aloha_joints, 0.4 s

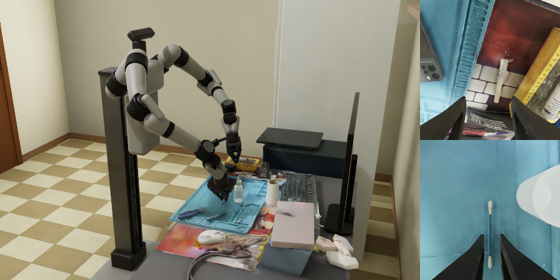R joints -46 46 -69 -81 11 16 -45, 441 -192 28, 3 33 -94, 99 -11 -1, 15. L joints -37 47 -59 -111 -57 -18 -74, 406 93 84, 16 5 -99, -29 96 1, 45. Camera 900 -1663 843, -31 89 -34, 94 33 0
[-0.644, 0.812, -1.028, -1.940, -0.987, -0.316, -1.284, 0.50, -0.809, 0.802, -1.210, -1.409, 0.195, 0.278, -0.791, 0.17]

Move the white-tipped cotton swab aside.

[-0.644, 0.812, -1.028, -1.940, -0.987, -0.316, -1.284, 0.50, -0.791, 0.785, -1.204, -1.389, 0.187, 0.272, -0.780, 0.18]
